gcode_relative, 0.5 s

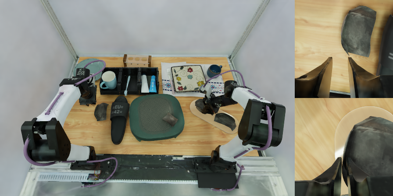R 282 -288 53, 19 59 -79, 83 -53 -19, 6. L 283 333 122, 34 14 -93, 9 -99 -11, 26. Camera -112 13 856, 51 2 -86, 2 -100 -1

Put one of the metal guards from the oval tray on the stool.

T1 G91 G1 X-2.4 Y56.5 Z109.4 A0.0 B-0.2 C-19.2 S0.0
T2 G91 G1 X0.0 Y0.0 Z0.0 A0.0 B0.0 C0.0 S26.9
